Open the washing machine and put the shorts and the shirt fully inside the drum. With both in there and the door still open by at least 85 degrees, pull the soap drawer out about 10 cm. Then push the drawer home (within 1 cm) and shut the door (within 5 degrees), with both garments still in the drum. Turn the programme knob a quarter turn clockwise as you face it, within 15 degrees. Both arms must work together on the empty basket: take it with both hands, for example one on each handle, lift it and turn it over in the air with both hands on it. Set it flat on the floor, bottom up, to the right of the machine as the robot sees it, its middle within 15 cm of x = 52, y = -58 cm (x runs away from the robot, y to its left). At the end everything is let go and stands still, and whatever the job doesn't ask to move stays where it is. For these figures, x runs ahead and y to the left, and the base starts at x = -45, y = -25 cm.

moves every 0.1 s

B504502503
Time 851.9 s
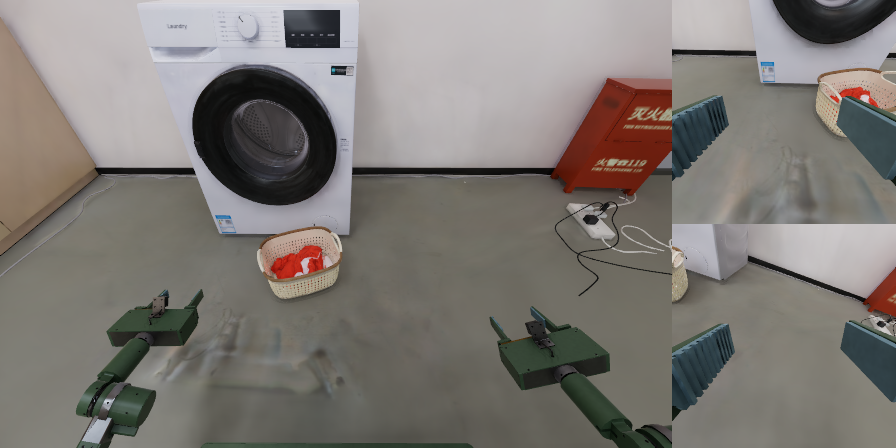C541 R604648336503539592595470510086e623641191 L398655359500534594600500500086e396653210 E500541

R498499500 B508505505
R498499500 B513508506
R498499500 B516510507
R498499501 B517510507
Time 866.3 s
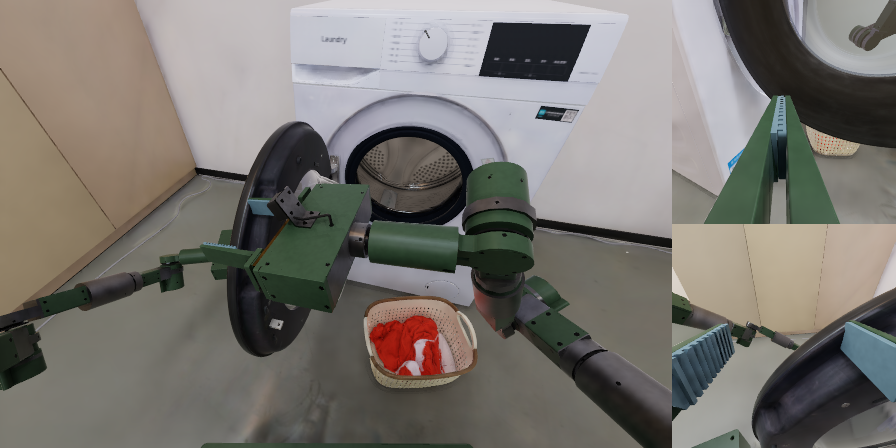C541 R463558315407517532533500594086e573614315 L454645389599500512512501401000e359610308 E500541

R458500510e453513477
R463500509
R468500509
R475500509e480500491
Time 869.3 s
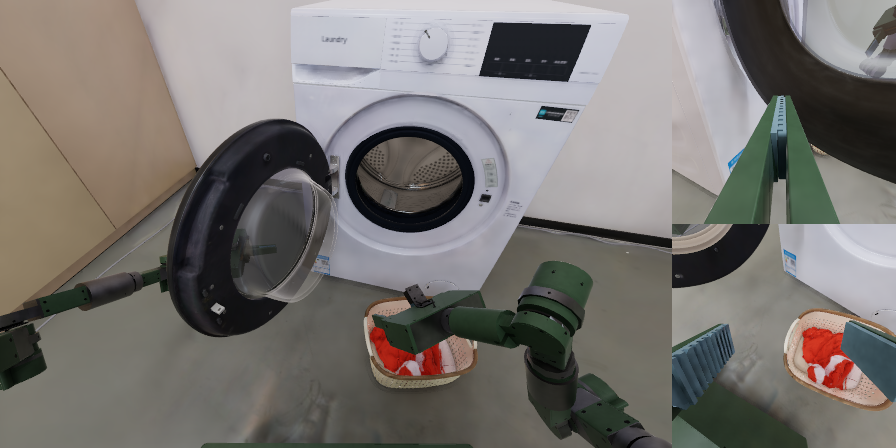C541 R530631327468578554590508542086e598644285 L454645389599500512512501401000e359610308 E500541

R541548510489513493500
R541549510488513493500
R540548510488513494500
R540548509489513494500
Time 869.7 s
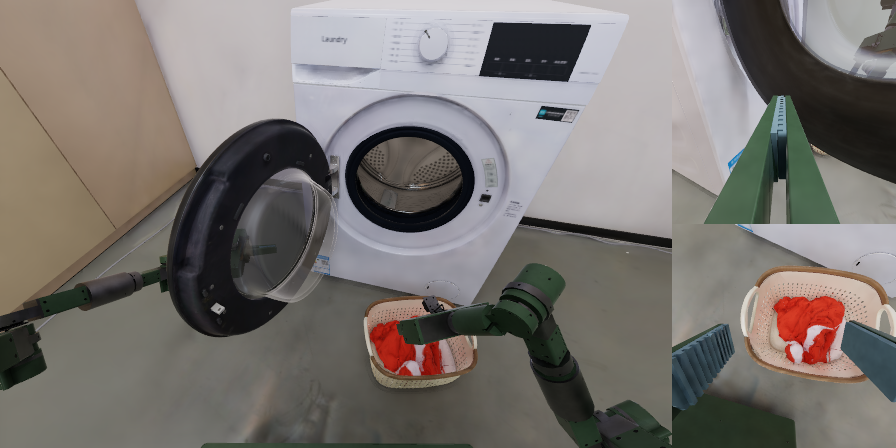C541 R547652332485589543597505523086e609647276 L454645389599500512512501401000e359610308 E500541

R536543508490512495500
R532538507491511495500
R524529506493508496500
R517520504495505497500
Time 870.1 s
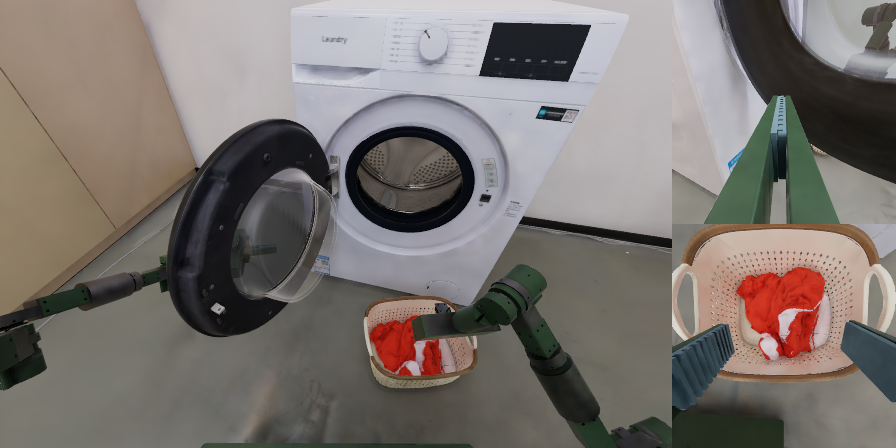C541 R560667335497594534600500509086e615648271 L454645389599500512512501401000e359610308 E500541

R509510502498503499500
R502502501
R500500500
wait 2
R501508501498500500500
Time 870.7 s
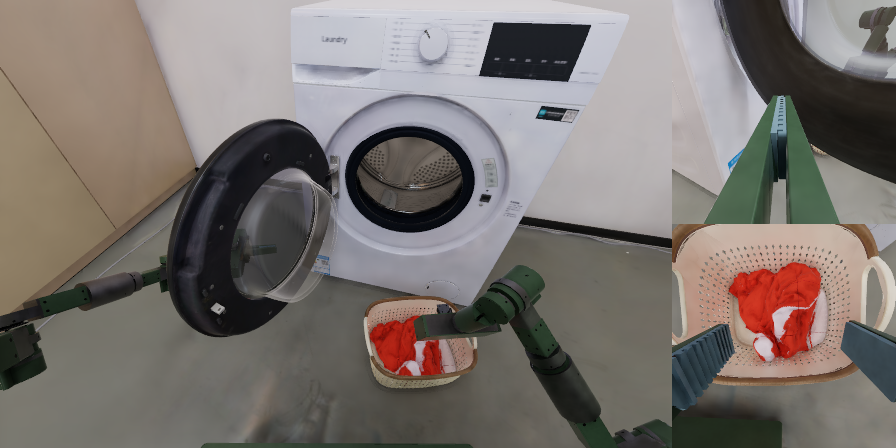C541 R561669335498595532600500507086e616648270 L454645389599500512512501401000e359610308 E500541

R503517502496500500500
R505533503494500499500
R507546505492500499500
R506550506493500500500
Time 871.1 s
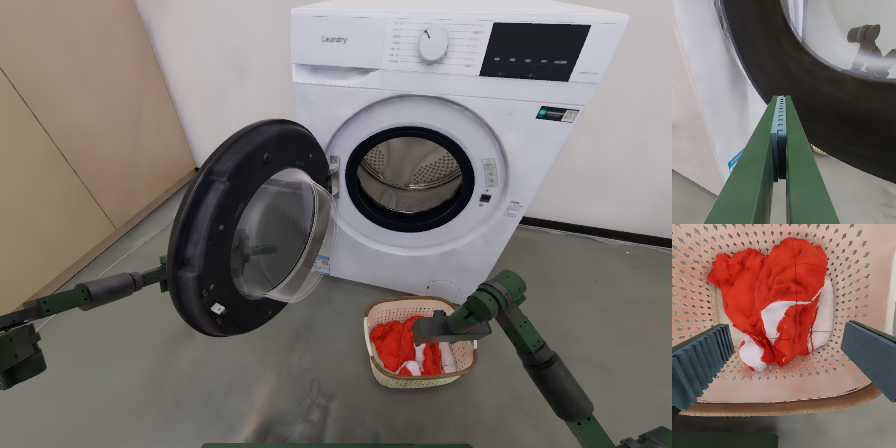C541 R563684337499597524600500506086e617649267 L454645389599500512512501401000e359610308 E500541

R504550507495500500500
R501539505
R500528505
R500514503
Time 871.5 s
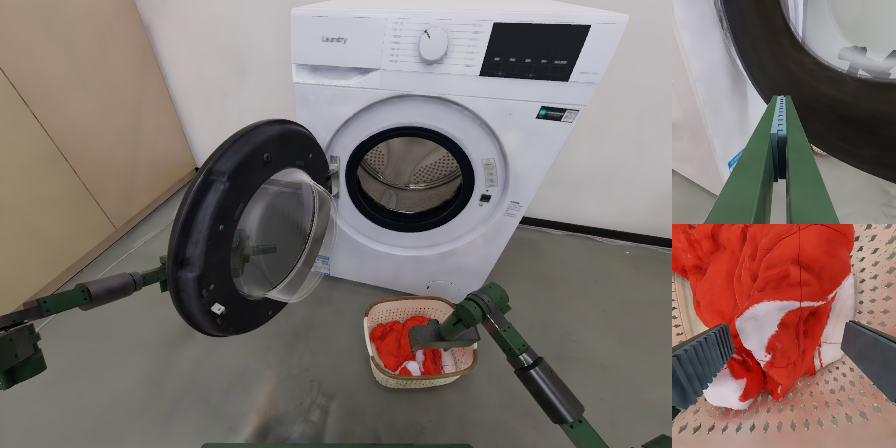C541 R564699340499598520600500506086e617650264 L454645389599500512512501401000e359610308 E500541

R500503500
hold
hold
R500504500
R500507501
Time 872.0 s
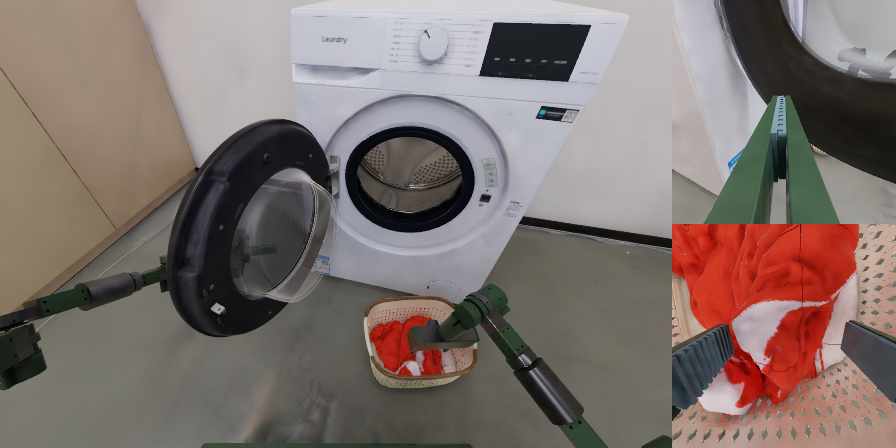C541 R564701340499598520600500506086e617650263 L454645389599500512512501401000e359610308 E500541

R499513503
R499518504
R499516503
R500513502
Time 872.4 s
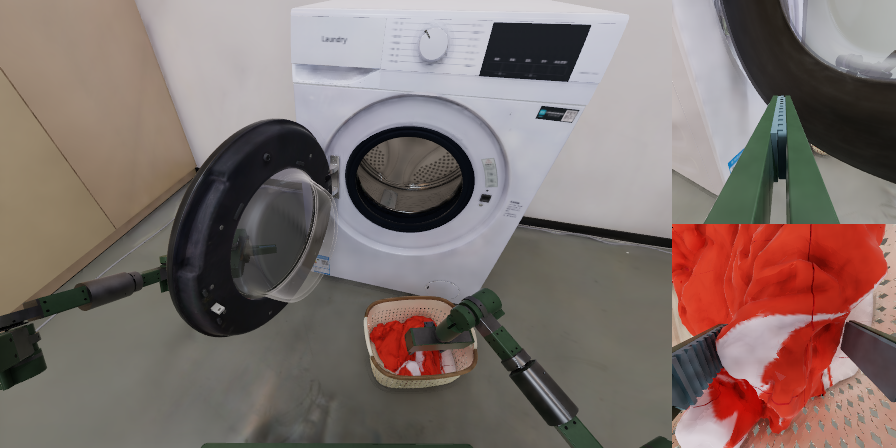C541 R564706342498598521600501506086e616651263 L454645389599500512512501401000e359610308 E500541

R500509501500499500460
R500504500500499499460
R501502498500500499460
R501502498500500500460
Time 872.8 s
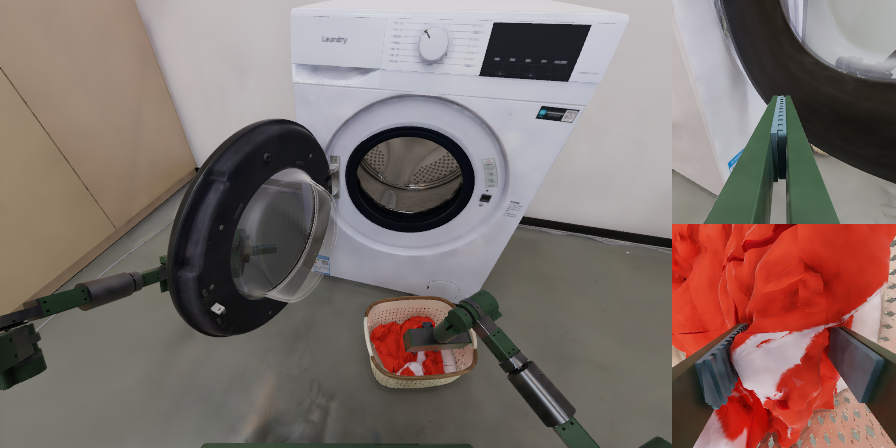C541 R563708343498597522600501507055e615651262 L454645389599500512512501401000e359610308 E500541

R501502498499500500460
R501501498499500500460
R501501498499499499460
R501501498500499499460
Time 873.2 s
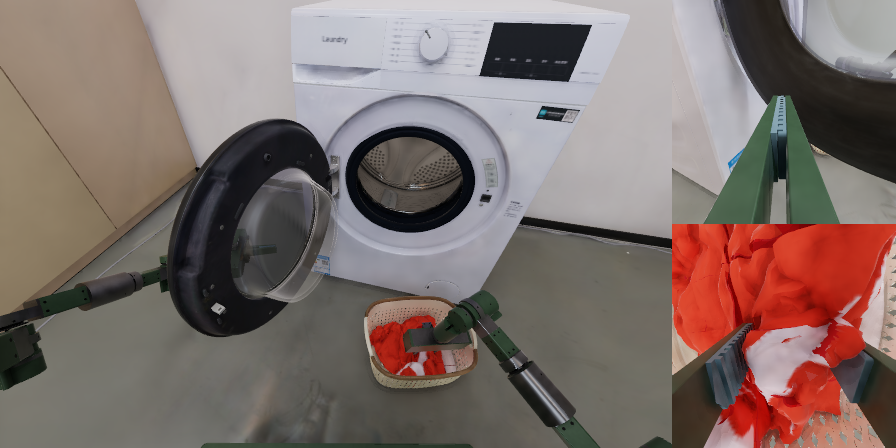C541 R563708343498598522600501506051e616651262 L454645389599500512512501401000e359610308 E500541

hold
hold
R500495499
R500488499
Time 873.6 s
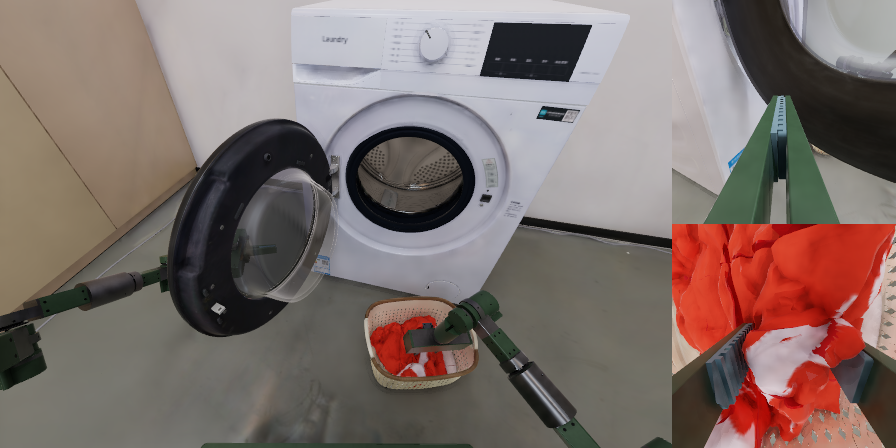C541 R563707342498598522600500507051e616651262 L454645389599500512512501401000e359610308 E500541

R499474500501500500490
R497463501503500500490
R496451501504500501460
R496443501504500501460
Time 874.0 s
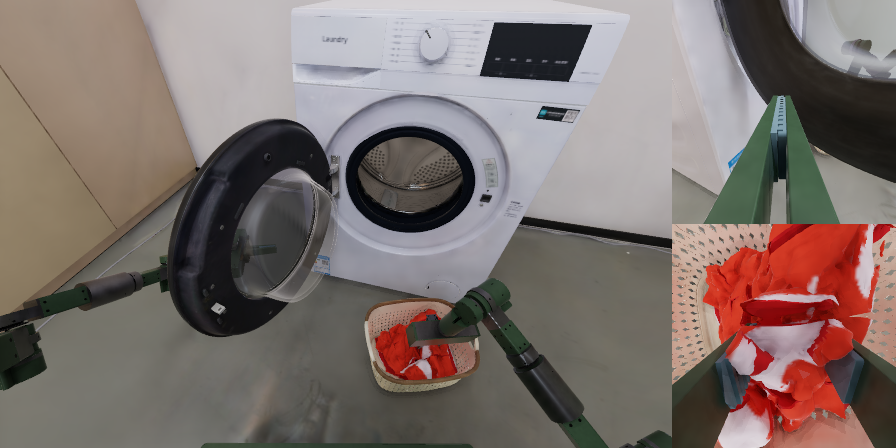C541 R562690341499597524600500507044e616649266 L454645389599500512512501401000e359610308 E500541

R496440502505500500460
R495440501505500500460e487494523
R493440503506501500490e484493526
R490440507508501501490
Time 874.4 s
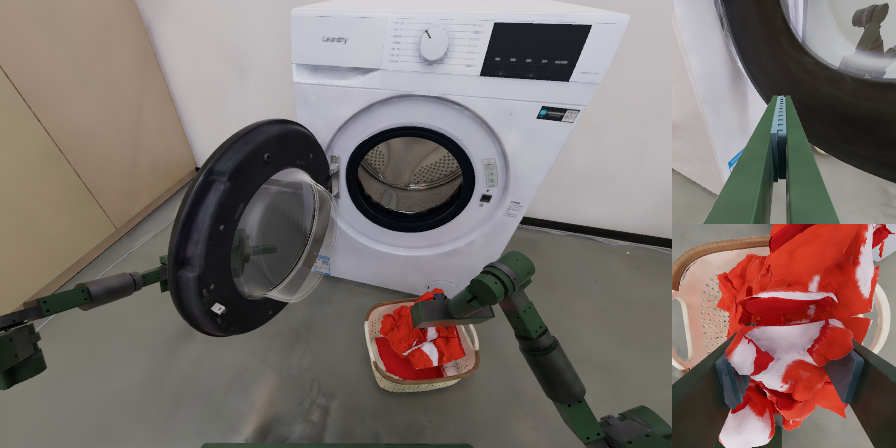C541 R560664342499595532600499507044e611646277 L454645389599500512512501401000e359610308 E500541

R486441513512502501490
R483441517515503500490
R479441521519503500490
R476443525522504500490
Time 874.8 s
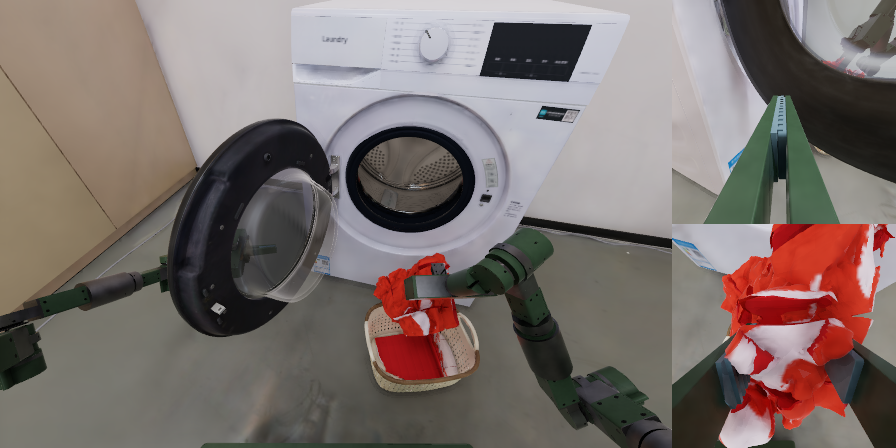C542 R553639350501584555600498501044e603640290 L454645389599500512512501401000e359610308 E500541

R475443526523504500490
R474443526523504500490
R476448524520504500490
R478452521518504500490e473489514
